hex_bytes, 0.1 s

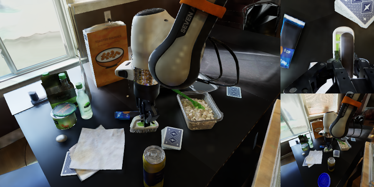R 5 445 432, -4 100 -3, 41 -1 -91, 19. Camera 538, -2 61 80, 100 3 0

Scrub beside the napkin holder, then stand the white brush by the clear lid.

83978F7AB80680F8F1FFF
